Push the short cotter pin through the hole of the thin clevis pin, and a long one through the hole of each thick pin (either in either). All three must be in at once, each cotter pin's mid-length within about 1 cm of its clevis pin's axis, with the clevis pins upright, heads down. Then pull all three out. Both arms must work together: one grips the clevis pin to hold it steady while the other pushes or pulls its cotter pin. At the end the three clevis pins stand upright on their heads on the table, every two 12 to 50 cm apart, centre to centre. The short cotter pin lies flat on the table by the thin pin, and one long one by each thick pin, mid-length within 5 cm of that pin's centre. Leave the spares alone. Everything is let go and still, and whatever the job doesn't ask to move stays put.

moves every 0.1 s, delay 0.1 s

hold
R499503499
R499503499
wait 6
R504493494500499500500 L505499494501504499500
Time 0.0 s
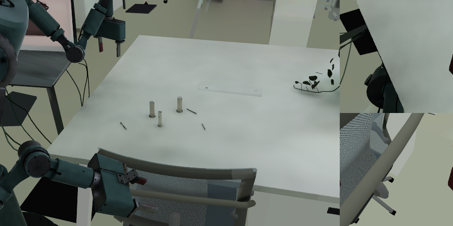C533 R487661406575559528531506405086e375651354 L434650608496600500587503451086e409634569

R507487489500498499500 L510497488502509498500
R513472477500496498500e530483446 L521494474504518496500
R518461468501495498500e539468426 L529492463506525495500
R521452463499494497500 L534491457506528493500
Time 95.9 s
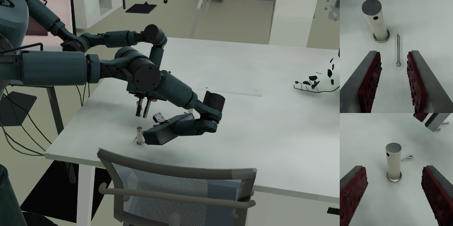C533 R482670488441550563573500568042e479580426 L474671512476580445408500540019e418620562

L500497500
hold
hold
hold
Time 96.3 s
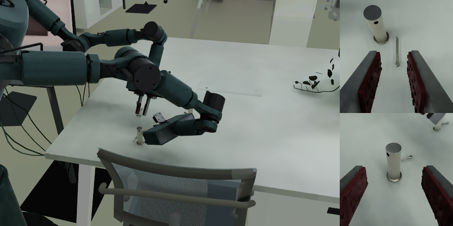C533 R482669488441550563573500568042e479580426 L473669512476580445408500540019e418620562

hold
hold
hold
hold
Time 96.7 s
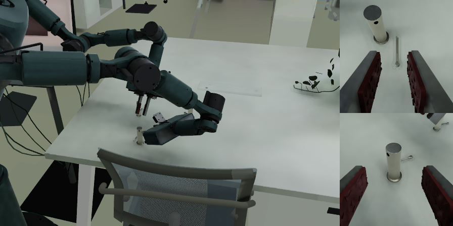C533 R482669488441550563573500568042e479580426 L473669512476580445408500540019e418620562

hold
hold
hold
hold
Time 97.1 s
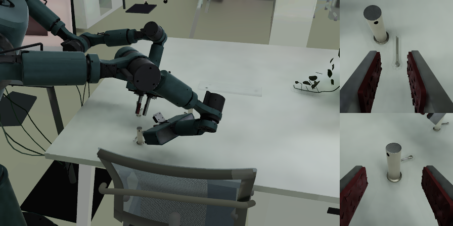C533 R482669488441550563573500568042e479580426 L473669512476580445408500540019e418620562

hold
hold
hold
hold
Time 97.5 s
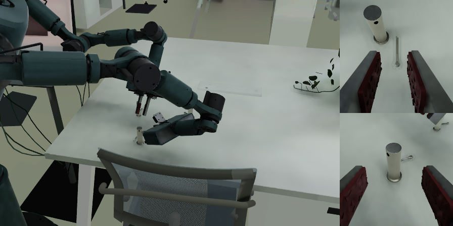C533 R482669488441550563573500568042e479580426 L473669512476580445408500540019e418620562

done
